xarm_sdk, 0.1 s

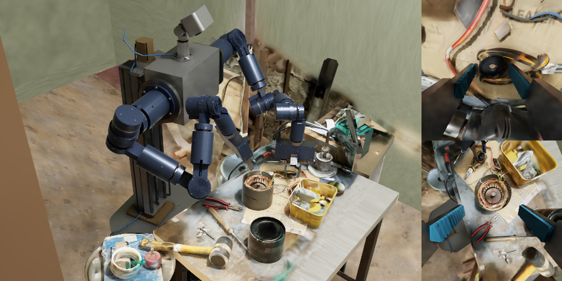R 396 -121 219, 24 35 -91, 83 -56 0, 81. L 508 138 21, 0 -1 -100, -95 -31 1, 51. Base. Head 5 58. Camera 948 -1455 1295, -38 73 -56, 89 46 0
right.set_servo_cartesian([396.0, -121.0, 219.5, -179.8, -24.9, 55.7])
right.set_gripper_position(748)
left.set_servo_cartesian([508.1, 138.2, 21.2, 179.6, -0.5, -72.1])
left.set_gripper_position(469)
base.move(0.0, 0.0, 0.0)
head.move(4.9, 58.0)

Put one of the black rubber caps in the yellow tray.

right.set_servo_cartesian([396.2, -121.0, 219.4, -179.8, -24.9, 55.6])
right.set_gripper_position(741)
left.set_servo_cartesian([506.3, 137.5, 20.3, 179.3, -0.6, -72.1])
left.set_gripper_position(78)
head.move(4.8, 57.8)
